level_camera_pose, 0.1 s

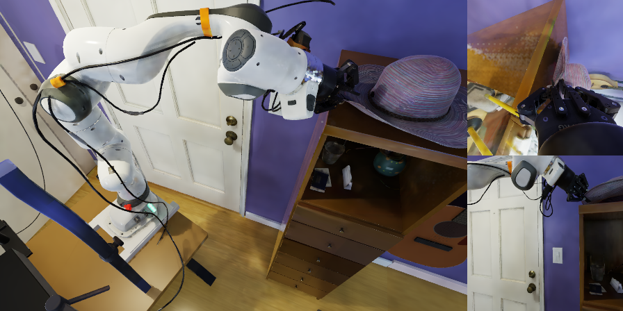R 285 361 497, 82 48 31, 46 -87 14, 17. Camera 404, 0 76 65, 100 0 0
R571590374582548531546413514017

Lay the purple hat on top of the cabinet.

R572591376582547532545412515000
